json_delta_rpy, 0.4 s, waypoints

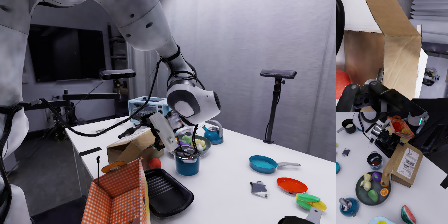R 427 215 169, -40 77 -50, -23 44 87, 87. Camera 105 -411 458, 57 78 -25, 81 -59 -3

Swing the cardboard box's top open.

{"arm": {"position": {"x": -28.5, "y": 35.4, "z": 97.5}, "rotation": {"roll": 3.9, "pitch": -13.4, "yaw": 7.9}}}
